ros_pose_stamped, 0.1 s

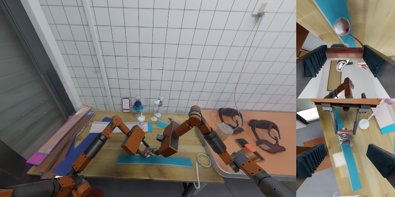R 388 -70 185, 14 42 -89, 95 -31 1, 75. L 412 9 89, -23 -62 -75, 94 -34 0, 62. Base. Camera 56 -1 739, 83 0 -56, 0 -100 2
right_pose: {position: {x: 0.3875, y: -0.0699, z: 0.1847}, orientation: {x: -0.788, y: -0.571, z: -0.188, w: 0.133}}
right_gripper: {position: 0.0752}
left_pose: {position: {x: 0.4118, y: 0.0087, z: 0.0894}, orientation: {x: 0.767, y: 0.538, z: -0.288, w: 0.201}}
left_gripper: {position: 0.0619}
base: {forward: 0.0000, left: 0.0000, turn_left: 0.000}

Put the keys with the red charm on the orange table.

right_pose: {position: {x: 0.3895, y: -0.0669, z: 0.1738}, orientation: {x: -0.791, y: -0.568, z: -0.187, w: 0.134}}
right_gripper: {position: 0.0762}
left_pose: {position: {x: 0.4099, y: 0.0006, z: 0.0925}, orientation: {x: 0.768, y: 0.537, z: -0.286, w: 0.202}}
left_gripper: {position: 0.0481}
